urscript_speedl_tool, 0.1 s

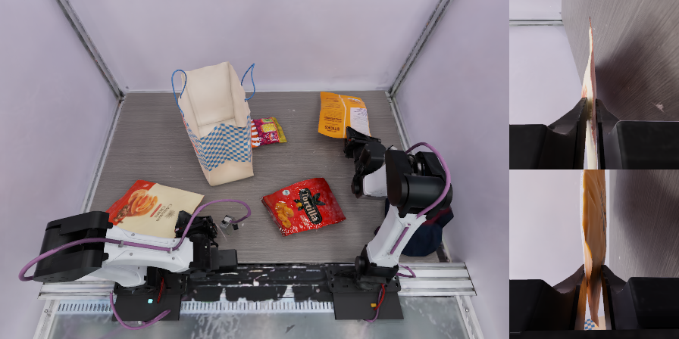R 316 759 580, 16 20 97, -3 98 -19, 15. L -216 758 280, -19 33 92, 23 93 -29, 8. Camera 855, -1 87 50, 100 1 0

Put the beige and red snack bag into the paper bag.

speedl(in_tool([-0.002, -0.090, -0.063, -0.04, -0.25, -0.03]), a=5) # right
rq_move(222) # right
speedl(in_tool([0.020, -0.187, -0.063, -0.06, 0.33, -0.09]), a=5) # left
rq_move(243) # left
